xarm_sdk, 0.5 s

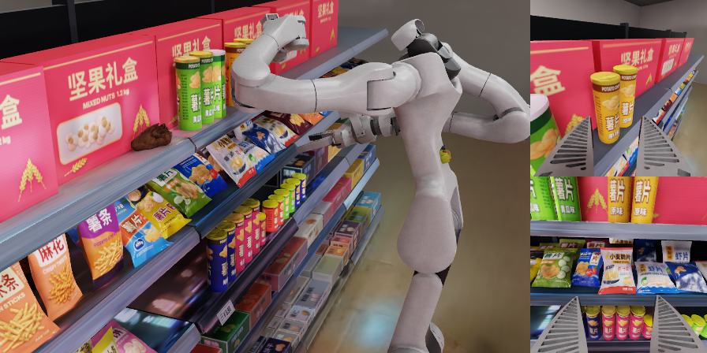R 363 -261 164, 94 -1 -34, 0 -100 3, 119. L 520 -198 439, 63 -67 -38, -73 -68 0, 81. Camera -270 1664 785, 35 -87 -34, -93 -38 0
right.set_servo_cartesian([363.0, -260.8, 163.7, 174.5, -70.0, 5.3])
right.set_gripper_position(841)
left.set_servo_cartesian([519.7, -198.0, 438.7, -179.7, -67.8, -47.1])
left.set_gripper_position(575)

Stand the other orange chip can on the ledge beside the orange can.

left.set_servo_cartesian([520.2, -197.0, 443.5, -179.2, -68.1, -47.5])
left.set_gripper_position(588)
